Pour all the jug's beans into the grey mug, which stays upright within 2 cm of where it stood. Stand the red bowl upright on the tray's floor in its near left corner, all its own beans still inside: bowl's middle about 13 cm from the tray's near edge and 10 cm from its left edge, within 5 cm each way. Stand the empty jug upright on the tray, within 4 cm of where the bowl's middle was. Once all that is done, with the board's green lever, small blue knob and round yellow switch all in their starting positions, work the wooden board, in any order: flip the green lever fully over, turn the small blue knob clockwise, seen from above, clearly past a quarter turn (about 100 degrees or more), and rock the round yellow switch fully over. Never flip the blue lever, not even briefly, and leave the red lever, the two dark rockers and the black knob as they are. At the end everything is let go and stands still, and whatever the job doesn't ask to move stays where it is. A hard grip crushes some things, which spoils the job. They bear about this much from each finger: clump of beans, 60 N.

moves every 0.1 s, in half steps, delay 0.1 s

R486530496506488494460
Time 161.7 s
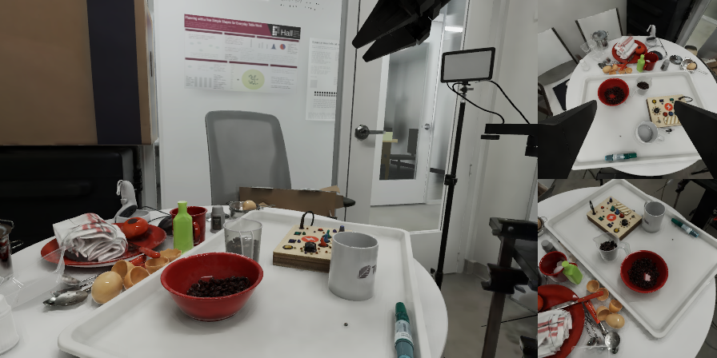C510 R533473369431566529540501592086

R472558492515474489460
R456596487525456479465
R446616484530446475487
R442626484531442473505
R445622487533442472500
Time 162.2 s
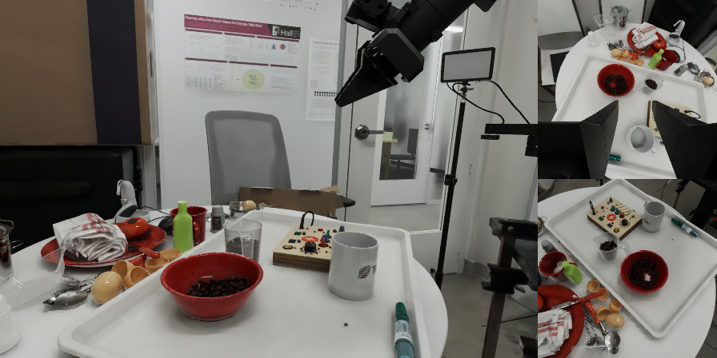C510 R524494367434573518507482598036

R448616490533442472500
R450610489533440472500
R453604492533440472500
R456598494533442472500
R459594497533442472500
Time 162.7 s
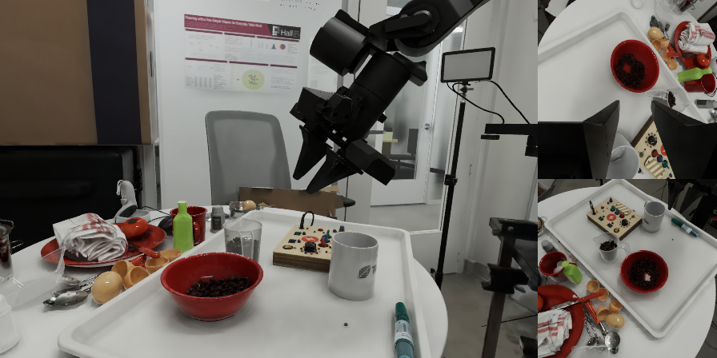C510 R512522364446584507452463579035

R461590498533440472500
R465582501534440474500
R467578503533440472500
R470570506523458480500
R474562504515474487500
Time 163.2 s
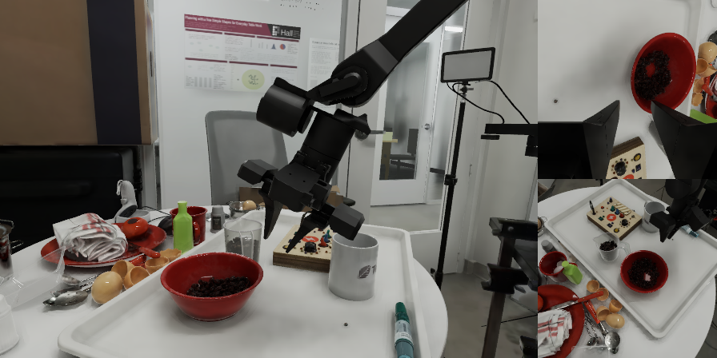C510 R503544364464593507413464533035

R487536504507490496500
R494510502
hold
hold
hold
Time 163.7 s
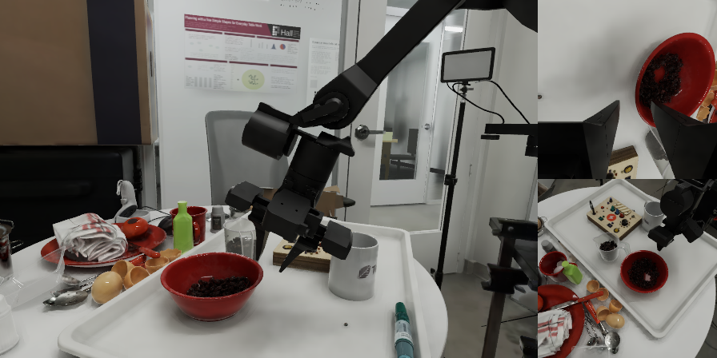C510 R501551364467594509409466524035

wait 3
R491514503
R481530506
R477540508
R478540505499500498500
R482532504
R488528502
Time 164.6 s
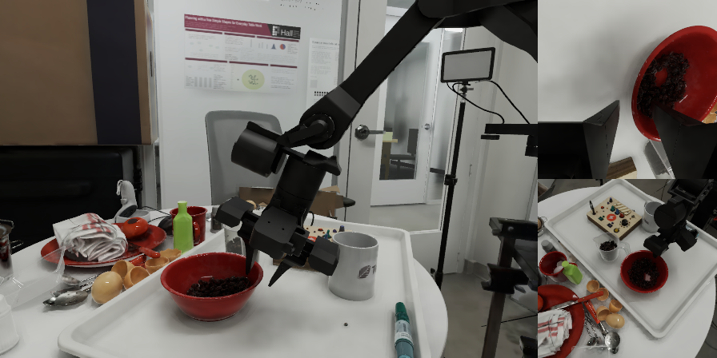C510 R497558365467594509409466524035

R494514502
R498504501
hold
hold
hold
R500500500500500500465
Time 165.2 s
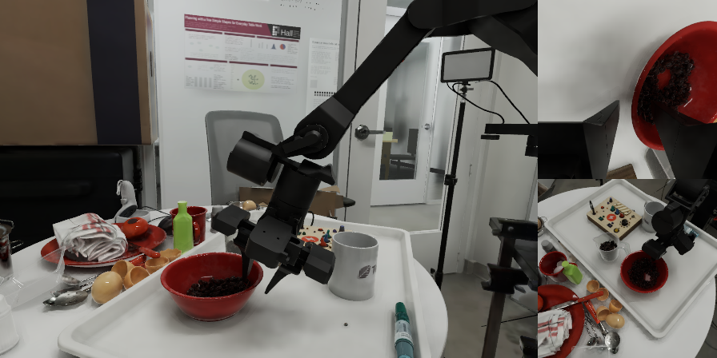C510 R496561366467594509409466524035

R500500500500500500465
R500500500500500500480
hold
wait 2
R502486499
R504472499
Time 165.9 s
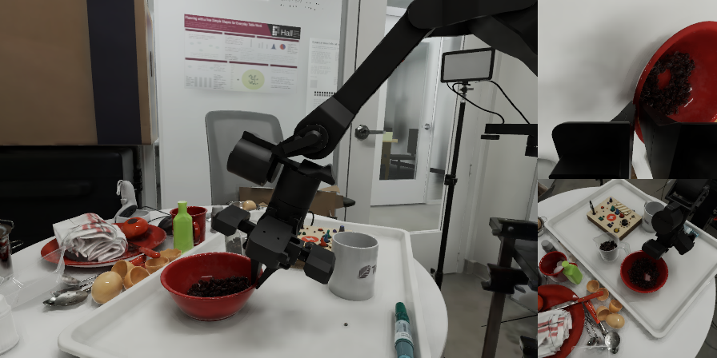C510 R496560366468594509409467524002

R505466496
R506468494
R504482494
R502494499
hold
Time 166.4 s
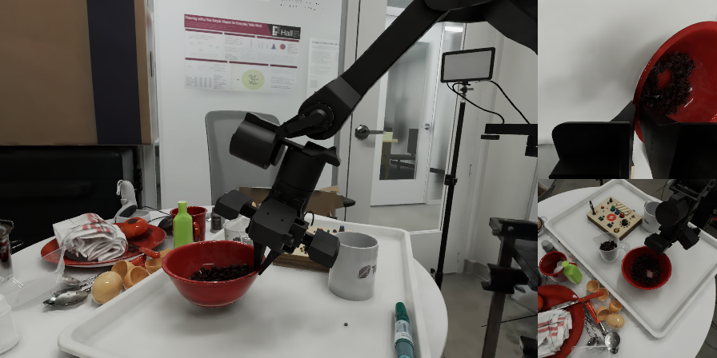C510 R497555365468594508409466524002

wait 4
R525500481500496500498
R549498463500492500498
R575500439499488498498
R589498432499488498498
R596500426500486500498
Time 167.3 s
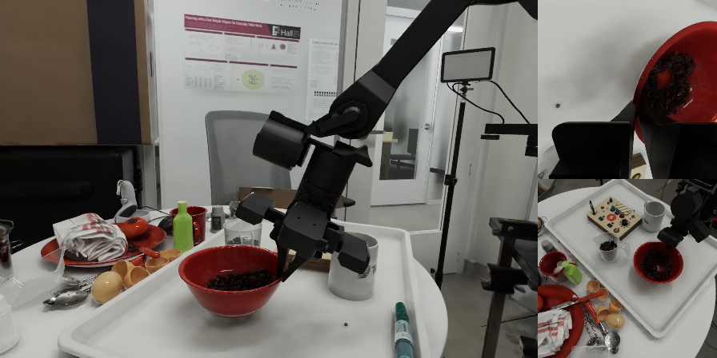C510 R508554357468594507408467519002

R596502426500486500498
R594508427500484500498
R594512427500482500498
R574528444500482500498
R551538462500484500498
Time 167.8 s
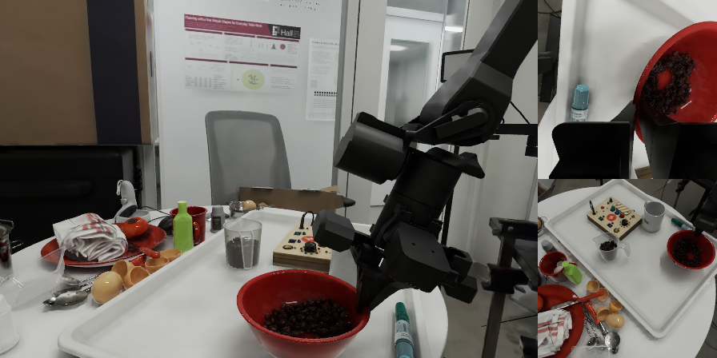C510 R531555338467594502406467506002

R522534482500492500498
R509528495
R500512500
hold
hold
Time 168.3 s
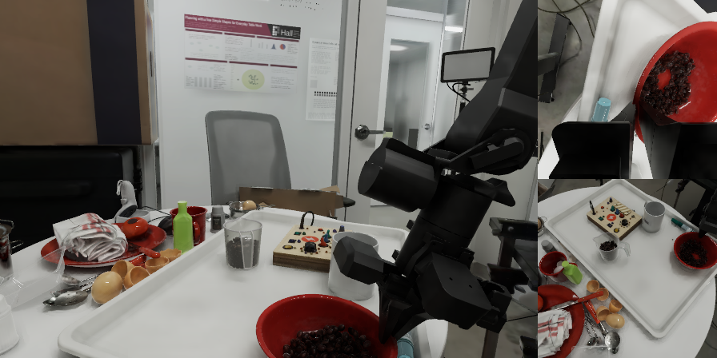C510 R536561335467594500406467501002

hold
R500500500500500500528
R501500497500500500528
R502502499500500500521
hold
hold
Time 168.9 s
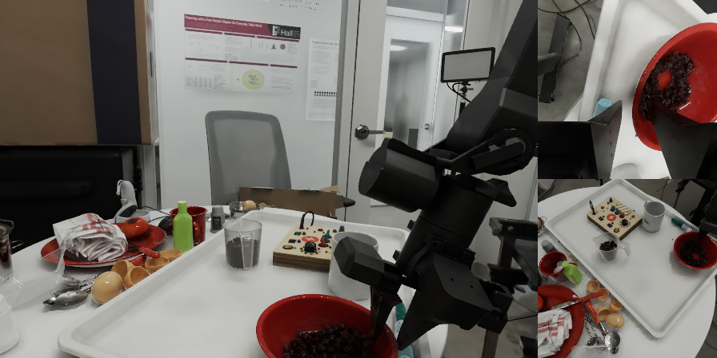C510 R536561335467594500406467501029

hold
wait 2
R511470501500500500530
R521442499498502501530
R515448506489528510517
R504464511480554517500
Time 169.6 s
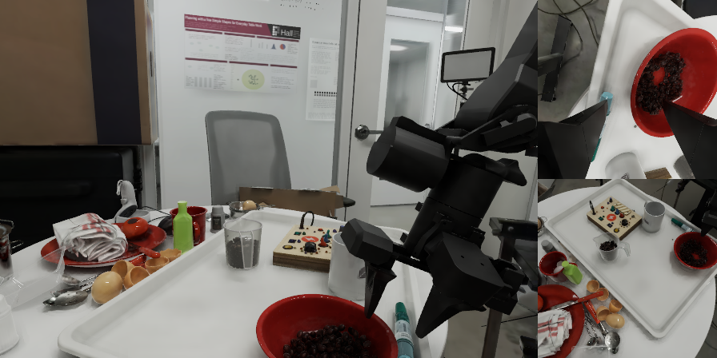C510 R538554335466594500406466504061

R485470524477568525500
R478470530477568525500
R470470544476568523500
R463468548476568523500
R454470558477568525500
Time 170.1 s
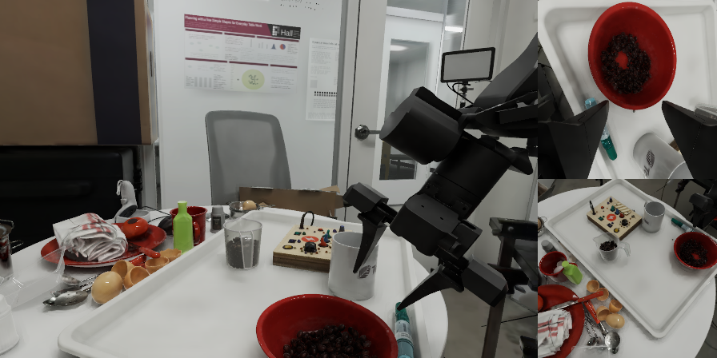C510 R533546344449586509438456564059

R449470563477568525500
R445472569475568525500
R442474572475568525500
R439478575477570525500
R439482575477570525500
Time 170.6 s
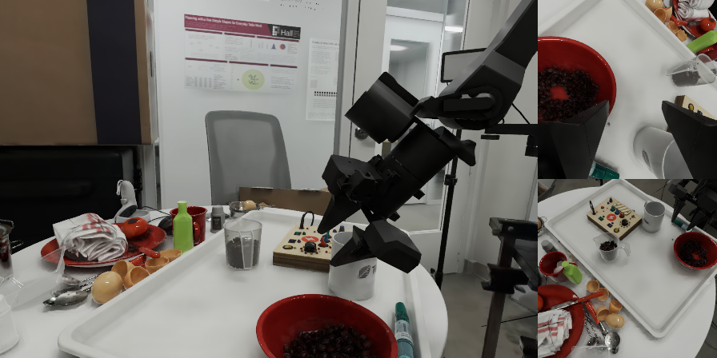C510 R519540361443577527497465593059

R440488573477568525500
R440490573475568525500
R445496569475568525500
R448500566475568525500
R453508560477568525500
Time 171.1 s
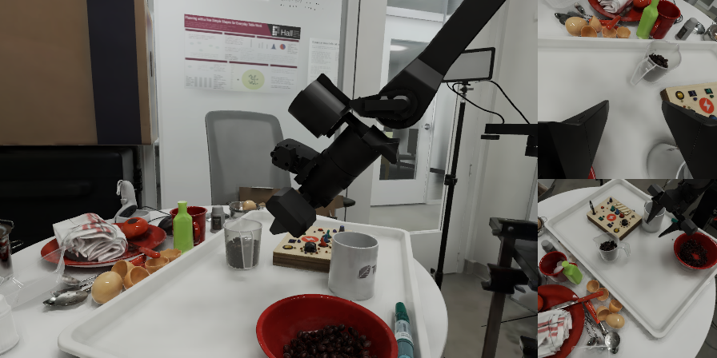C510 R504539378449573546557489581059

R457514554477568525500
R466526543482550516500
R470532537487532513500
R485524520495514504500
R496510506
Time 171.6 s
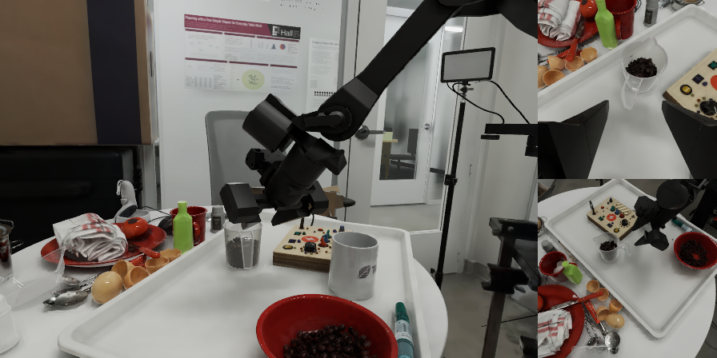C510 R496545388460574554584507553059

hold
hold
hold
hold
R492518509497502503500
R485538518496506508500
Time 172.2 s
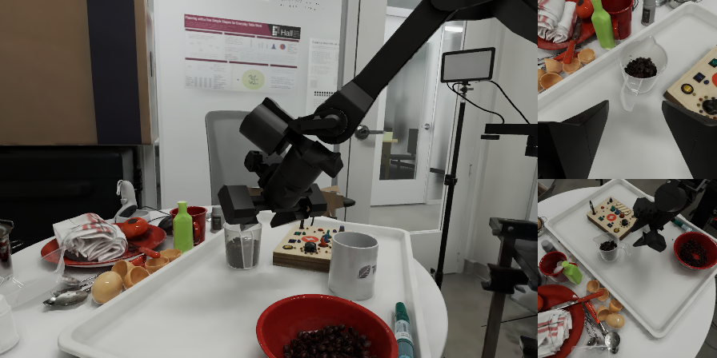C510 R495546388460574555584506553059

R487546523496508508500
R491542524496508506500
R504526524500500500500
R516516522507492496500
R519506519513484489500
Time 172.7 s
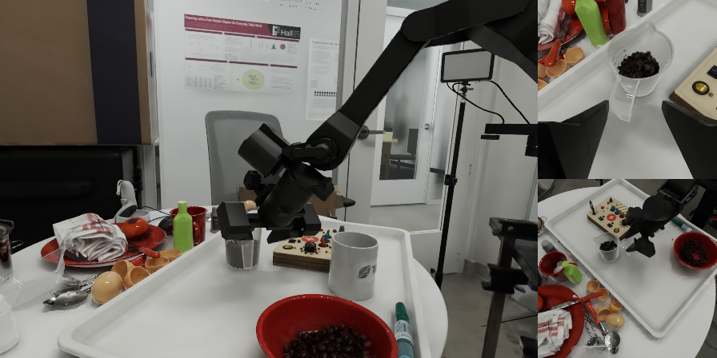C510 R495555394459573555585509551059

R520504516516478484500
R511500509511486490500
R503500503503496497500
hold
hold
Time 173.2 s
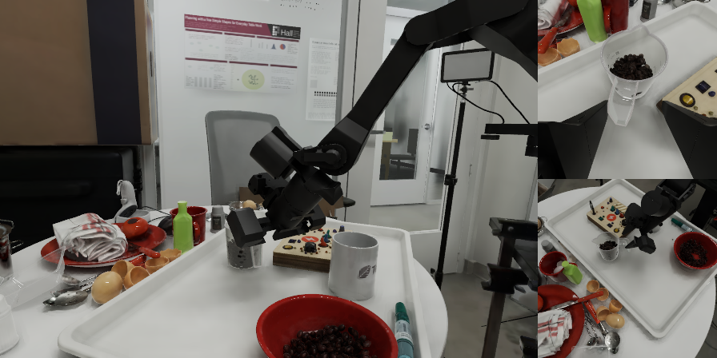C510 R497555396459572556580500560059

hold
hold
hold
hold
hold
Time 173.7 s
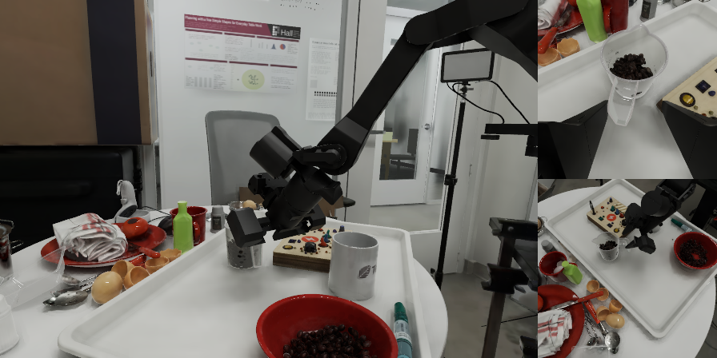C510 R497555396459572556580500560059

R500500500500500500460
R499500498500500500460
R500500500500500500460
R500498500500500500476
R500500500500500500480
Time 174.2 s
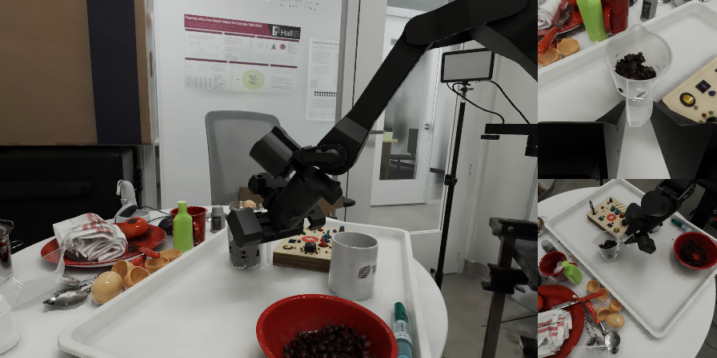C510 R497555396459572556580500560020

R502502499502500499480
R500498500500500500480
R502480499
R501458497
R517432482
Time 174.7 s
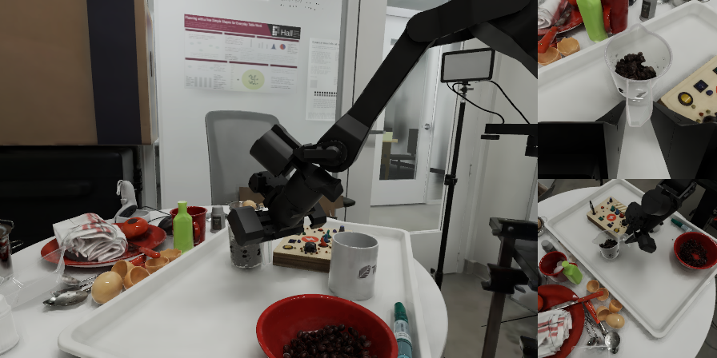C510 R498553396459572556580499560020

R532416468
R550422448494500508490
R563434435489498516490
R575452427480498521490
R579462421475498525490
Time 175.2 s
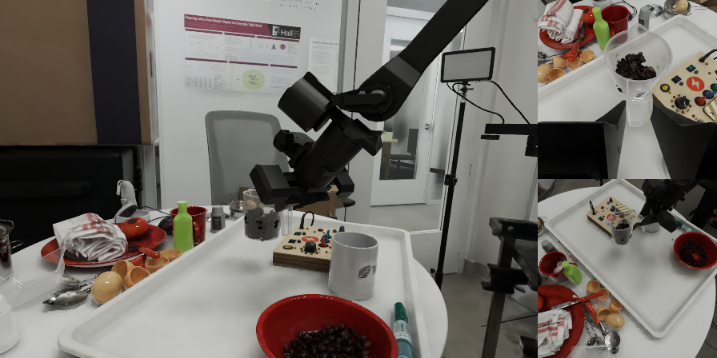C510 R510534383452572550579511560020

R581472420473500526490
R585480421470500523490
R588490422467498521490
R589500426465498520490
R574508444467500515490
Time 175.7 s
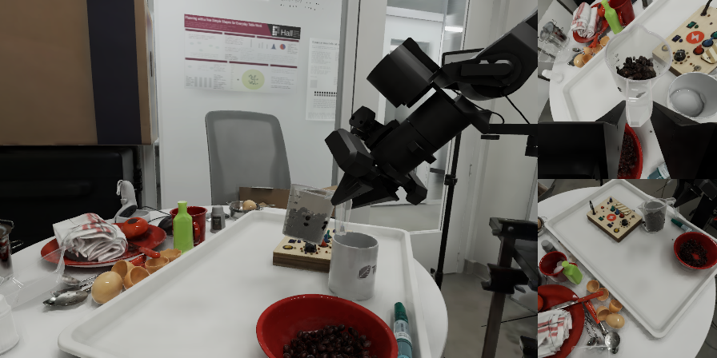C510 R530528365439572533575539553020

R557508462472500511490
R528506482485500507490
R509502495
hold
hold
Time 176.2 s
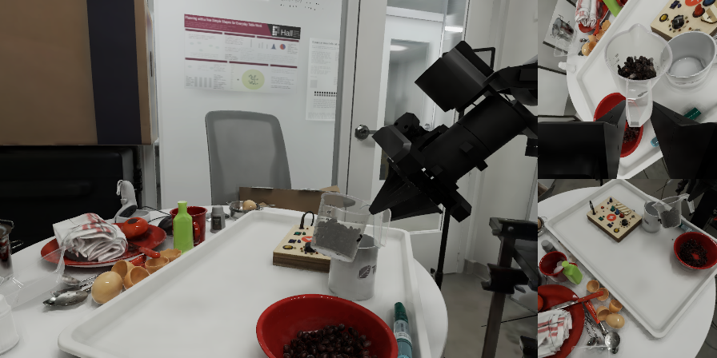C510 R539530359434572522572552546020

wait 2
R487492504486514509490
R475484506472530516490
R470476510458542518490
R472476511453548516490
R474484517450552515490
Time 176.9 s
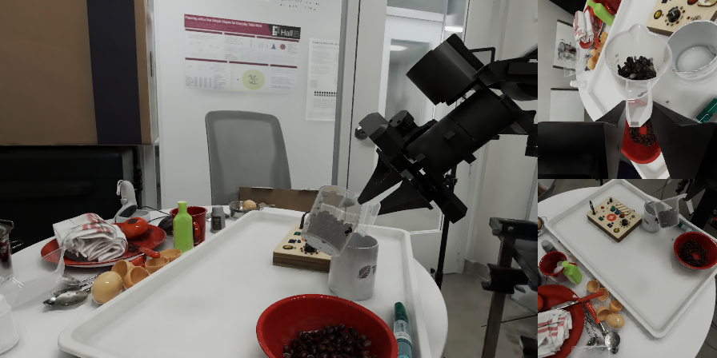C510 R535526360432570523574565517020

R474490517451552516490
R475494525453552518490
R478496530453554516490
R482496534455554517490
R485494537456554519490
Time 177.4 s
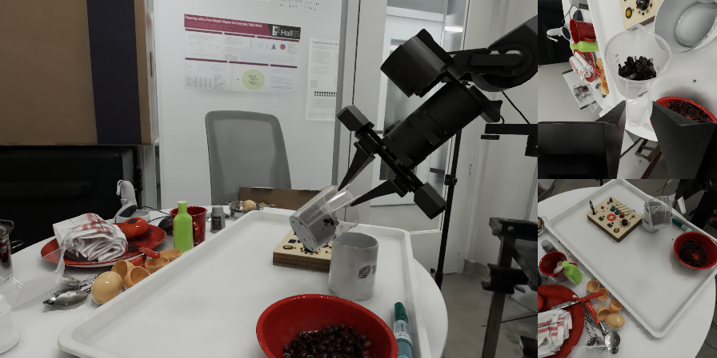C510 R528524367435571526554568450020

R491492537461550521490
R495488535463548523490
R500488532466546524490
R502484531470542525490
R507488527474538523490
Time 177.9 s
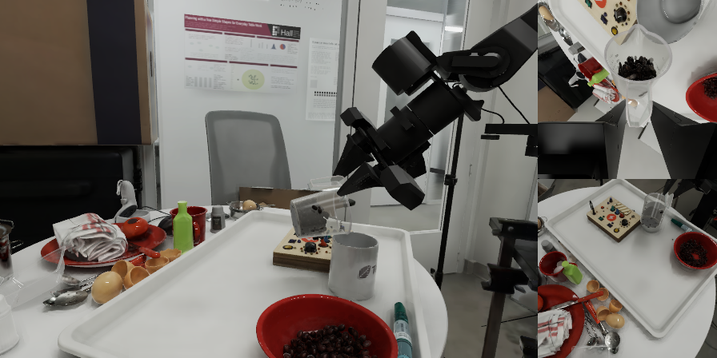C510 R527522375434568532517555418020

R510488524476534523490
R511492520480528521490
R511494515484522520490
R513496513487520517490
R510496511489518516490
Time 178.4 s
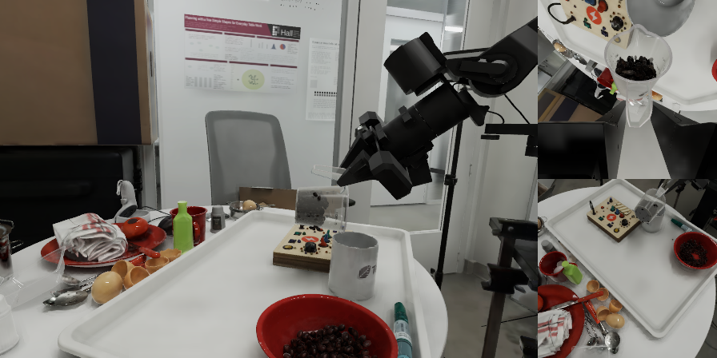C510 R530520380431561539483539409020

R511498509491516516490
R513498506491514518490
R515500506493512517490
R514500504496512518490
R516500503496510518490
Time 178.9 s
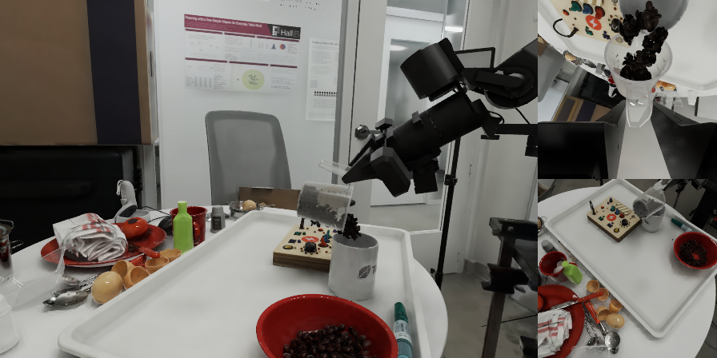C510 R533519382428555543468530410020

R516500503498510520490
R518502503498510520490
R516502497499508522490
R516502499499508522490
R518504498499508522490
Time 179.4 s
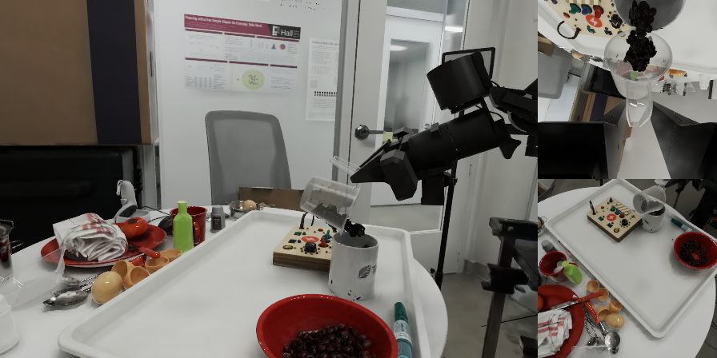C510 R537519382423541549455521413020

R512504498500504513490
R504502501
hold
hold
hold
